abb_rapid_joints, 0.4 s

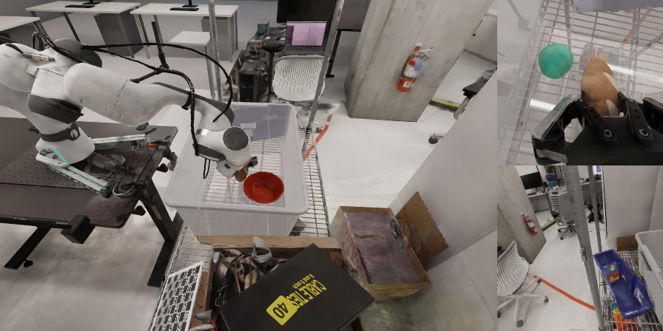R joints -30 69 37 -71 -7 125 69, 718 47 51, -6 51 -86, 97 22 6, 51. Camera 844 -593 720, -10 70 -71, 99 14 0
MoveAbsJ [-29.9,68.8,36.8,-71.4,-6.7,124.5,68.9], vmax, fine, tool0;
g_MoveTo 51.1;

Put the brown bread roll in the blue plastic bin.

MoveAbsJ [-29.8,52.1,38.6,-79.8,-5.5,120.9,83.2], vmax, fine, tool0;
g_MoveTo 10.8;
